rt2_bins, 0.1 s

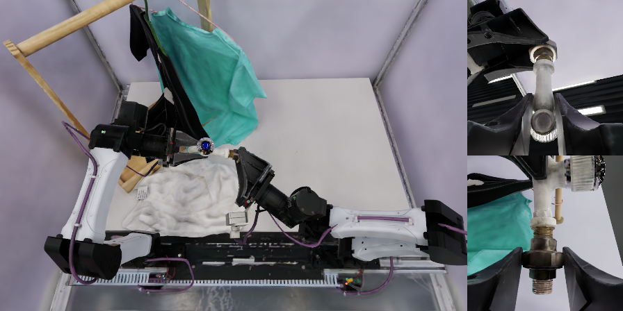R 166 21 375, 53 80 28, -18 -22 96, 44. L 178 109 389, -1 -96 -29, 94 -10 33, 23. Camera -164 7 970, 49 4 -87, 1 -100 -4

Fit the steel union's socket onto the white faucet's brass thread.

0 126 127 128 129 137 129 163 127 126 128 128 114 124 224
